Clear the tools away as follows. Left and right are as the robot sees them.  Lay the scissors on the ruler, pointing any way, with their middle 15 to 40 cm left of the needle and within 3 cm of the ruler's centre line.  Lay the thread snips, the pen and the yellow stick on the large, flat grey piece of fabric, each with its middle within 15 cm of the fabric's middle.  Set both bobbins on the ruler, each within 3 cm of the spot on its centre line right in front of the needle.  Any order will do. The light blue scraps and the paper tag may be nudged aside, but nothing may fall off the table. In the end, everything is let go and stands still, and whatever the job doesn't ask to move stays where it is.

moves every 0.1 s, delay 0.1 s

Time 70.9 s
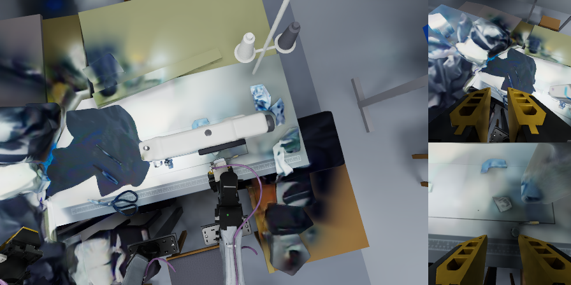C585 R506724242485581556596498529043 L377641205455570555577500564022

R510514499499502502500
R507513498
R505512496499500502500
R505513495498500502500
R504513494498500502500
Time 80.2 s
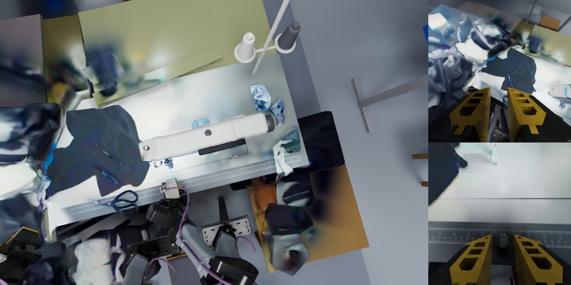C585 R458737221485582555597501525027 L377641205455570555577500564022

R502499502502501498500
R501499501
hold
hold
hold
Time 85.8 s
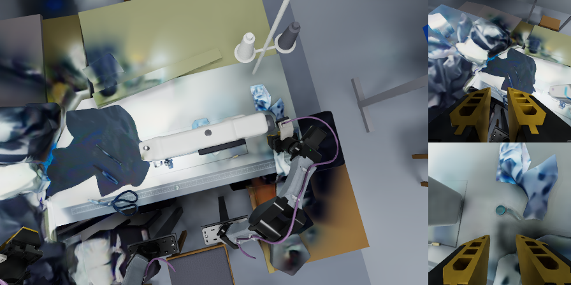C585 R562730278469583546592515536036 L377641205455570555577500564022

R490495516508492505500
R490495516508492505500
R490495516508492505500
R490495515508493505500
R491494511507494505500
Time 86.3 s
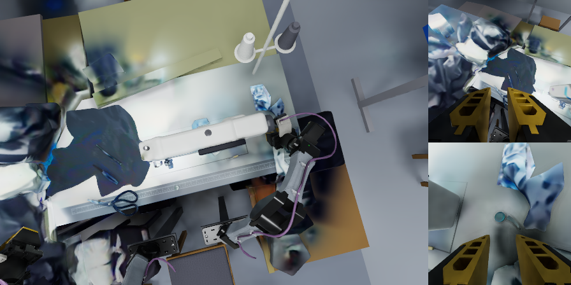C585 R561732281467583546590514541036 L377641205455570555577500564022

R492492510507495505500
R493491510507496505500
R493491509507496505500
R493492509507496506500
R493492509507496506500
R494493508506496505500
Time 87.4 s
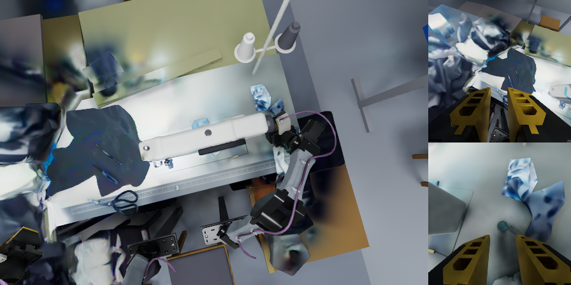C585 R559729285461577550587514546036 L377641205455570555577500564022

R500501498
R500502498
R501501498
R501501498
R501501498
hold
R496507505
R492511510
R490514512
R490515514
R494511511
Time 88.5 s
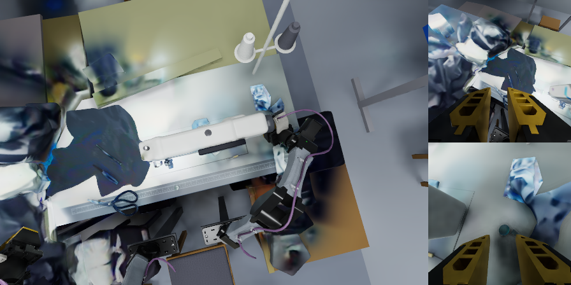C585 R556732287459577548586516548036 L377641205455570555577500564022

R499511507
R502511504500503499500
R502513503
R501515501
R500517499
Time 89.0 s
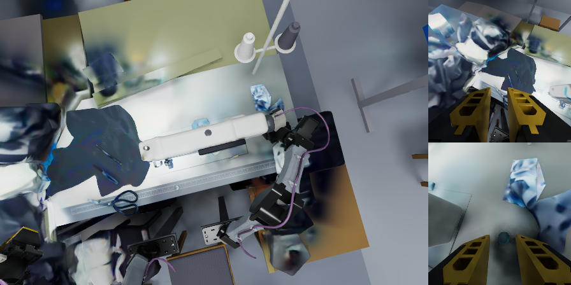C585 R556734289460577550587515547036 L377641205455570555577500564022

R500517499
R500513499
R500510499
R500508499
R499508498
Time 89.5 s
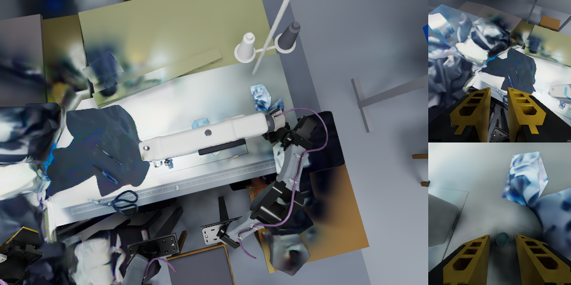C585 R556736289460577550587515547036 L377641205455570555577500564022

R499508498
R499508498
R500506499
R500504500
R500503500
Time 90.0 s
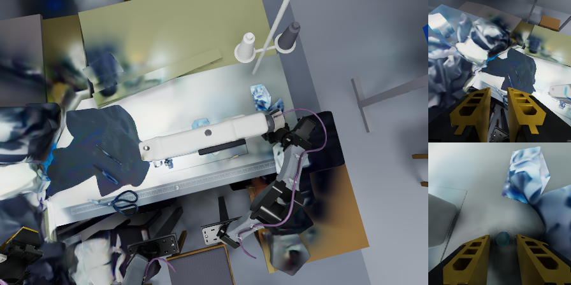C585 R556738288460577550588515546036 L377641205455570555577500564022

R500502500
hold
R500500500500500499464
R500500500500500499464
R500500500500499500481
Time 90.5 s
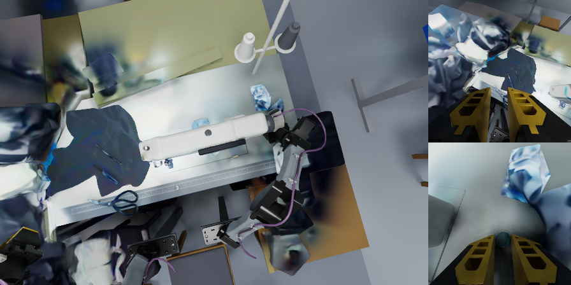C585 R556738289461578550588515546020 L377641205455570555577500564022

R499500499500499500481
R499500499499500500481
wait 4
R505487493
R510475487
R517458474500507500490
R521443463500512500490
R522432453500519499490
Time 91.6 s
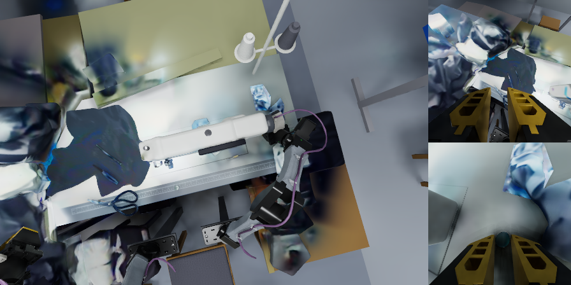C585 R557735283461579548589518542020 L377641205455570555577500564022

R517429451500523498490
R503441454499522499490
R493455457497520500490
R492469466497516501490
R486474468497515500490
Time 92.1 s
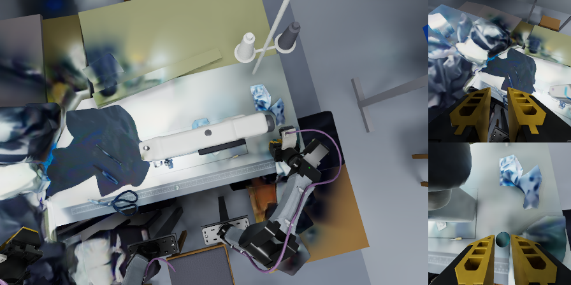C585 R558717266475581553597517520020 L377641205455570555577500564022

R482475468497516499490
R483476472498514499490
R480474476499513497490
R474477478499512497490
R471483477498510498490
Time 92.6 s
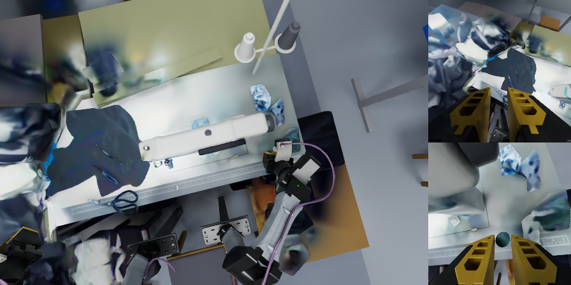C585 R550712255484584551598517504020 L377641205455570555577500564022

R470483478499510498490
R470485479499511497490
R466488478499510498490
R465489480500510498490
R466491481500509498490
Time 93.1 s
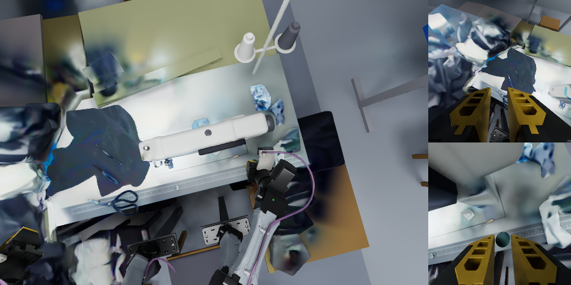C585 R535709247489587549599515496020 L377641205455570555577500564022

R468493482500509498490
R468495484501509498490
R468496485501509498490
R476496488502508498490
R477496490503508498490
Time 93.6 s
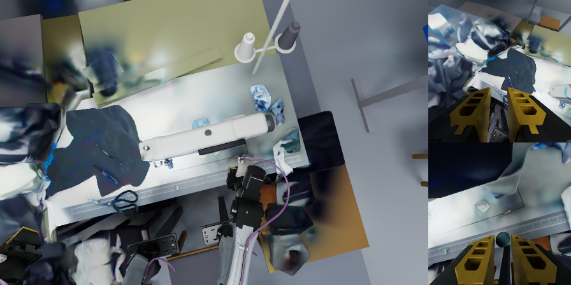C585 R517710241490588547599514495020 L377641205455570555577500564022

R475497490503508498490
R481496493503506498490
R480495494504506498490
R480497494505507498490
R471499492505505498490
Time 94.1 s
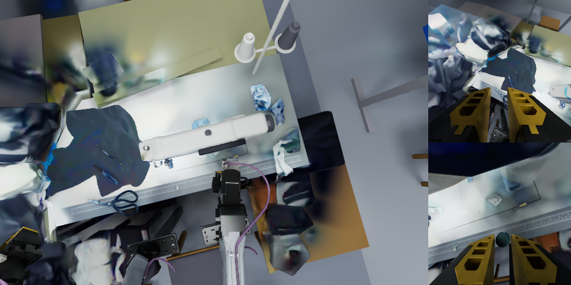C585 R506712237492589545599512494020 L377641205455570555577500564022

R469498493506505499490
R471497497507507500490
R471498499508508500490
R468498502509508501490
R466500504510508501490
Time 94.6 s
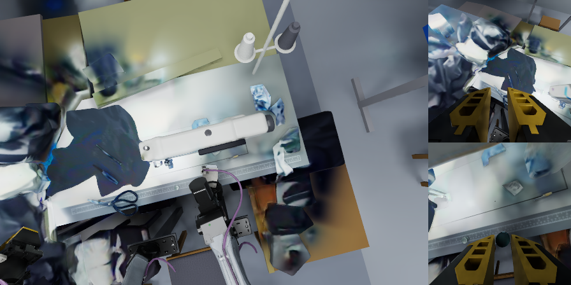C585 R489716231492590543600509499020 L377641205455570555577500564022

R478497508510509502490
R478497509510510502490
R474497509511509502490
R474497508510507502490
R469496507511507504490
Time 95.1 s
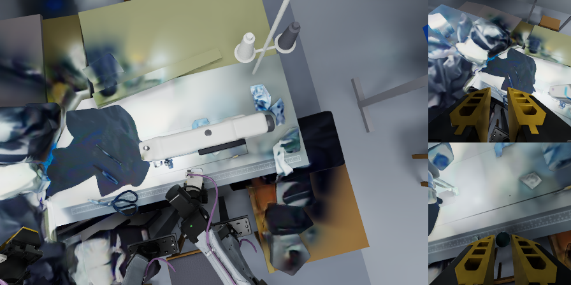C585 R477720227495589544600506500020 L377641205455570555577500564022

R467494507513508505490
R468493507513508505490
R464492505514507506490
R463491505515508507490
R463489505514507508490
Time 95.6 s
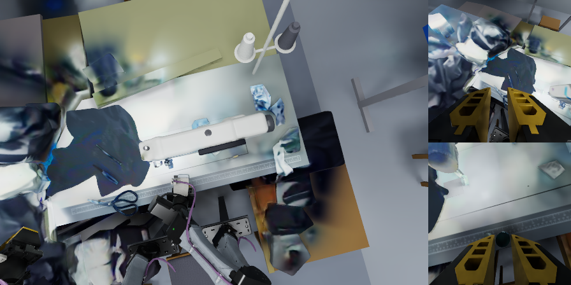C585 R466726223498587549600503499020 L377641205455570555577500564022

R461489503515507509490
R461489501515508510490
R463493500514507509490
R468495501513507509490
R478497507512507509490
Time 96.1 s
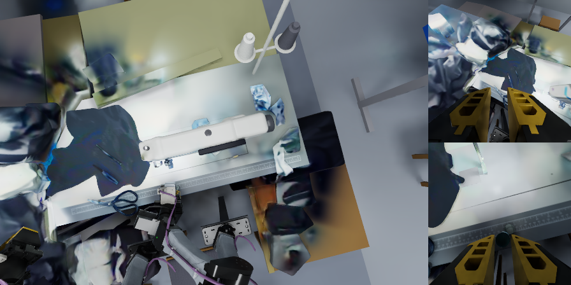C585 R454731217497583555600504499020 L377641205455570555577500564022

R484498510510506509490
R488495513509506509490
R492498512508505507490
R496501510507504505490
R499503509506503503490
